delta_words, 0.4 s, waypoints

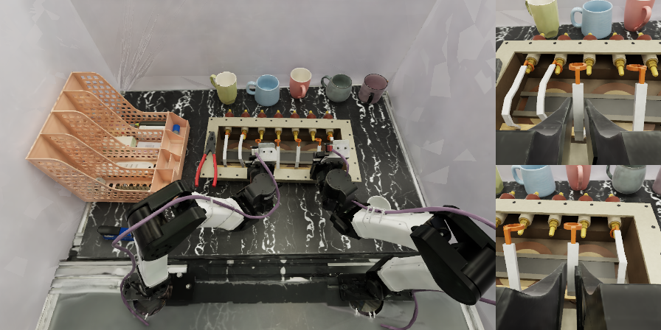R 198 699 450, -1 7 100, 100 3 1, 10. L 15 699 452, -3 1 100, 100 4 3, 9. Camera 847, -2 86 51, 100 2 0

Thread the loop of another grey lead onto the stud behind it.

R left 2 up 4 away 2 tipleft 1 close 10 L right 2 up 2 tipright 1 close 9
